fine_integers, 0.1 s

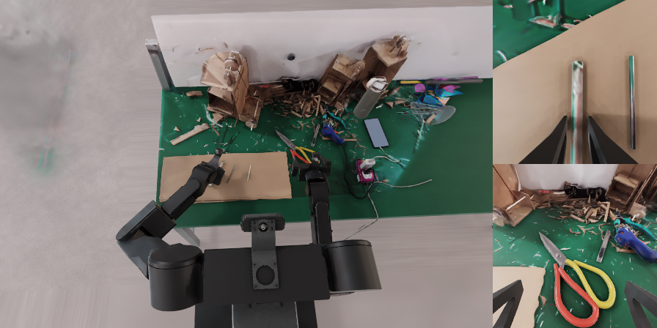R 440 -223 117, 92 1 -38, 2 -100 2, 100. L 435 147 24, 42 -22 -88, -46 -89 0, 20. Camera -40 44 1130, 42 -2 -91, -4 -100 0
43977,-22318,11717,26068,442,17387,9953,43466,14718,2375,28523,-7030,7165,2008

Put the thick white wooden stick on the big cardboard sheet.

43977,-22318,11717,26068,442,17387,9935,44382,15683,4170,28622,-6964,7096,2495
